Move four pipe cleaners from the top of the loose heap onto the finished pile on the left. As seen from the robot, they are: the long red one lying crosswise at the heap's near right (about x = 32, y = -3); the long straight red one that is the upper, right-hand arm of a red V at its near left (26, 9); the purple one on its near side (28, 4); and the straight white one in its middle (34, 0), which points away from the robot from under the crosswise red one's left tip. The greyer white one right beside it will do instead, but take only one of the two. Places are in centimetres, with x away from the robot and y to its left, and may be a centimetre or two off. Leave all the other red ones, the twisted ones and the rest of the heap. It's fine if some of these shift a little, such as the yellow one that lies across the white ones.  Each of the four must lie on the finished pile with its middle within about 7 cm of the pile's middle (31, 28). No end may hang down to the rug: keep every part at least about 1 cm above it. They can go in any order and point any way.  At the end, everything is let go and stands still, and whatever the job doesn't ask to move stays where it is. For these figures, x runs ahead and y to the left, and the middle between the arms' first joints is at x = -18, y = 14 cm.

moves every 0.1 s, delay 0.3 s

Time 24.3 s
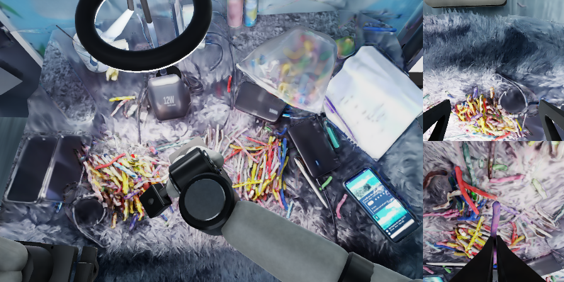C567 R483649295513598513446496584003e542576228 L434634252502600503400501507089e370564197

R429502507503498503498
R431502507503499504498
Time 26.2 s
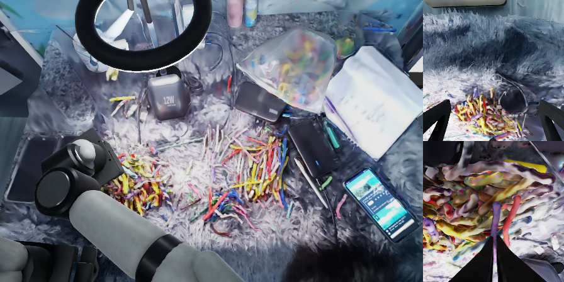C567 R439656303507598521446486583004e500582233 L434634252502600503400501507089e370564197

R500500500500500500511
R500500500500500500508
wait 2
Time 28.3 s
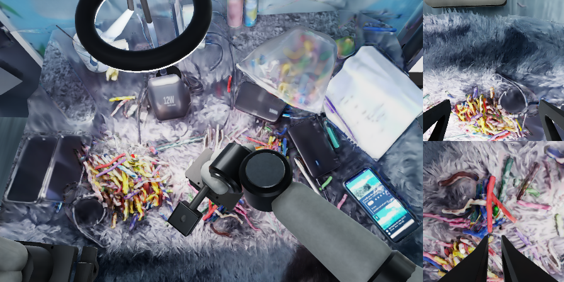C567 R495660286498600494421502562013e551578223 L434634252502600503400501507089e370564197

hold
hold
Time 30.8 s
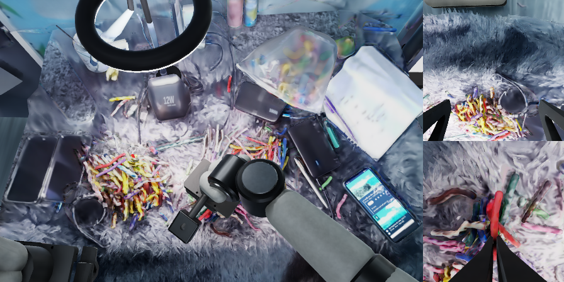C567 R492664286496600495420500560003e549581223 L434634252502600503400501507089e370564197

R504498500
R503498500
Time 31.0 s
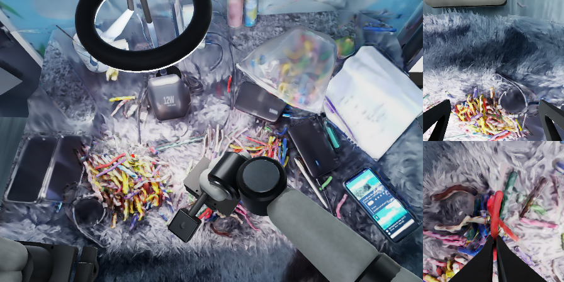C567 R492662286496600495420500560003e549580223 L434634252502600503400501507089e370564197

R503498500
R503498500
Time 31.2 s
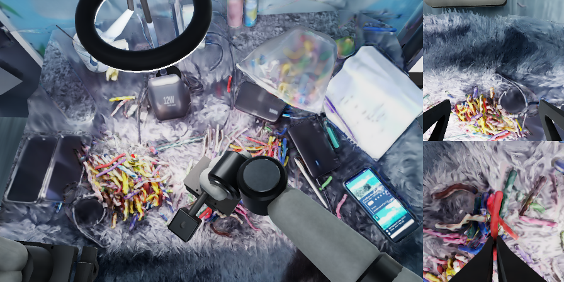C567 R492662286496600495420500560003e549580223 L434634252502600503400501507089e370564197

R503499500
hold
hold
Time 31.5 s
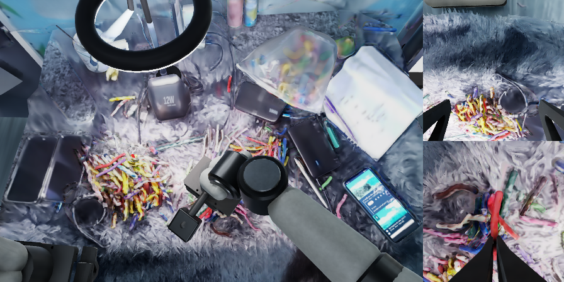C567 R493662286496600494420500560003e550580223 L434634252502600503400501507089e370564197

hold
R499491500
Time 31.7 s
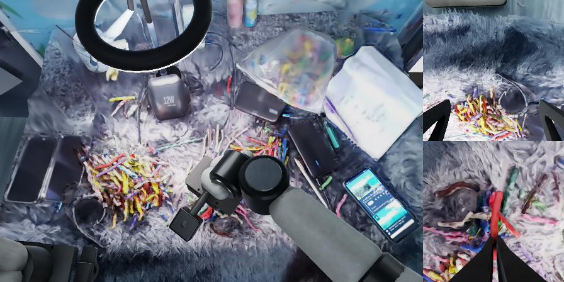C567 R493662286496600494420501561003e550580223 L434634252502600503400501507089e370564197

R499483500501501500498
R486470505504503500498
R474464508505506499498
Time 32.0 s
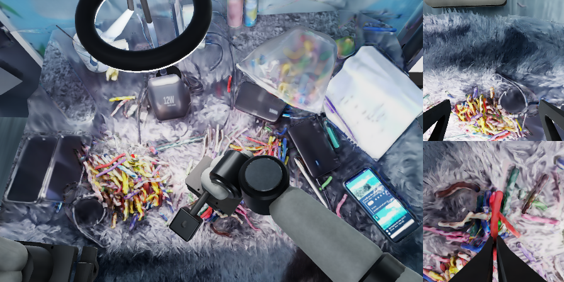C567 R493661285497600494420501561003e550579223 L434634252502600503400501507089e370564197

R452474512506507499498
R435486514507507499498
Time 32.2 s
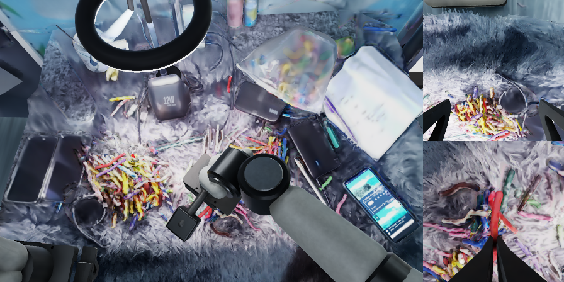C567 R492656286497600496422500563003e551577223 L434634252502600503400501507089e370564197

R425495513508505499498
R427499513508507499498
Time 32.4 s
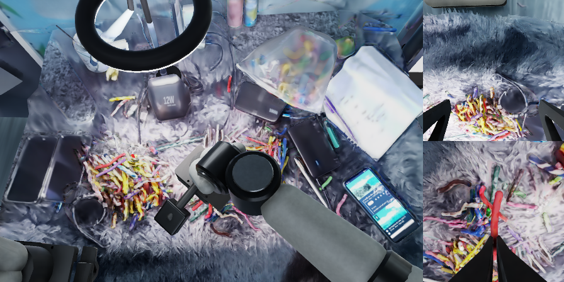C567 R486649290499600500427499569003e547576226 L434634252502600503400501507089e370564197

R432500514508508499498
R433503511507507500498
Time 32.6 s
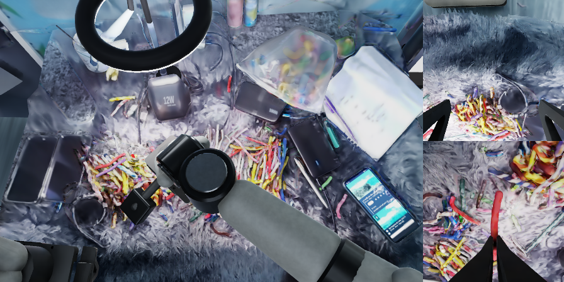C567 R468648294501600507432495573003e535578231 L434634252502600503400501507089e370564197

R445510507505505500498
R456514505505505500498
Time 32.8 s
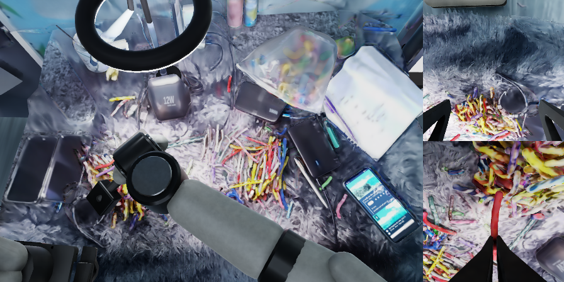C567 R459648298503599512436493576003e526579233 L434634252502600503400501507089e370564197

R474515503504503500498
R487515500
